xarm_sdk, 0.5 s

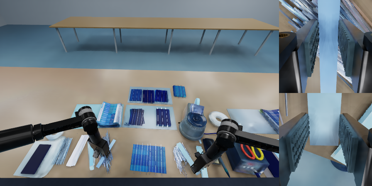R 318 -328 53, 0 -1 -100, 38 -93 1, 30. L 395 218 50, 2 4 -100, 41 91 5, 19. Base. Camera 107 -2 839, 74 0 -68, 0 -100 0
right.set_servo_cartesian([318.5, -327.6, 53.5, 179.5, 0.3, 22.2])
right.set_gripper_position(297)
left.set_servo_cartesian([395.0, 218.0, 49.6, 177.3, 0.3, 155.5])
left.set_gripper_position(193)
base.move(0.0, 0.0, 0.0)

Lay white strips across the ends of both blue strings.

right.set_servo_cartesian([334.7, -309.9, 53.7, 179.9, 0.3, 34.0])
right.set_gripper_position(277)
left.set_servo_cartesian([386.2, 189.6, 50.2, 178.0, 0.2, 141.2])
left.set_gripper_position(178)
